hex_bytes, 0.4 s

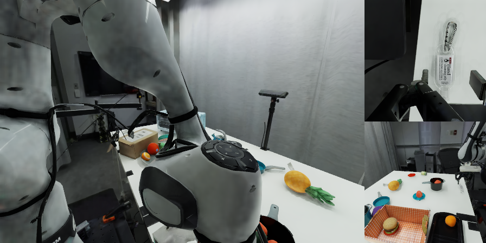R 58 431 175, 0 100 1, 79 -1 61, 60. Camera 486, -1 26 97, 100 3 0

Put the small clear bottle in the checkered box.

8007F989D800800800522
